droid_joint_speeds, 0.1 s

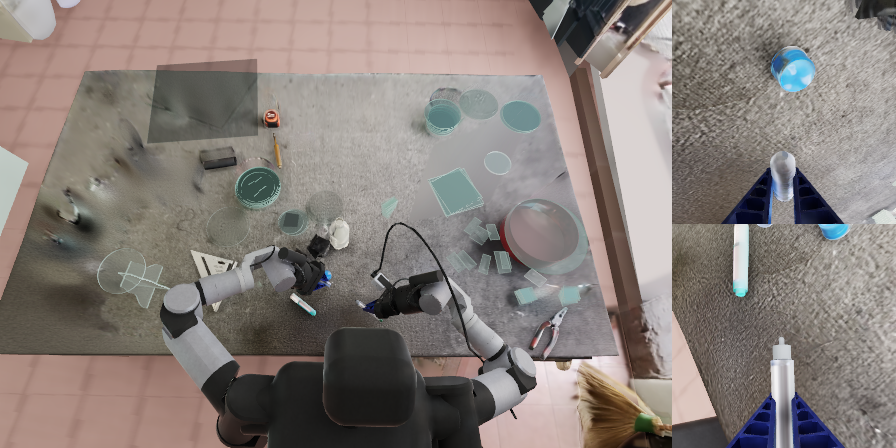R joints -21 -52 28 -117 -84 67 -96, 275 -72 95, 2 71 -70, 69 -52 -50, 12. L joints -71 64 -78 -107 90 45 -20, 359 69 97, 9 -43 -90, 80 -51 32, 15. Camera 77 31 1325, 38 0 -93, 1 -100 0

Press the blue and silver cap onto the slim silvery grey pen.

[-0.19, 0.13, 0.06, 0.13, -0.03, 0.05, 0.06, 1.00, 0.19, -0.06, 0.21, -0.21, -0.45, 0.03, -0.32, 1.00]
